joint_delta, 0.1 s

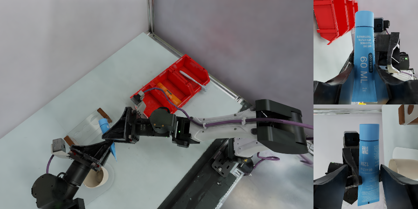R joints 34 90 43 42 -6 86, 357 0 216, 76 64 -10, -3 -11 -99, 57. L joints -21 98 52 33 49 -75, 346 19 207, 35 -93 -14, -4 -16 99, 31. Camera 153 -18 764, 29 -28 -91, -72 -70 -1

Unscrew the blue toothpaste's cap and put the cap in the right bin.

R492499515455508491501 L498492503474516521469
